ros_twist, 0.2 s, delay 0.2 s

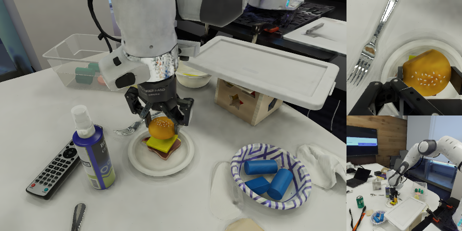R 611 124 55, -15 -8 -99, -47 88 0, 67. Camera 844 420 405, -51 -57 -65, -74 67 0

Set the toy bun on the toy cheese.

twist: {linear: {x: 0.001, y: 0.000, z: -0.012}, angular: {x: 0.00, y: 0.00, z: 0.00}}
gripper: {position: 0.027}
